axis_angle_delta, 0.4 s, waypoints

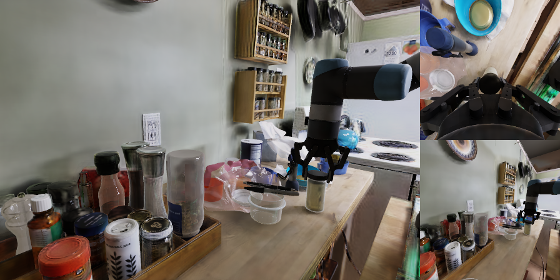R 289 108 102, 1 1 -100, -93 -37 -1, 48. Camera 91 744 320, 68 -71 -20, -72 -69 1

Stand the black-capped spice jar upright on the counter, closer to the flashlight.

position: -0.1 0.0 0.2; rotation: -0.02 1.00 0.00 0.6; gripper: 7.0
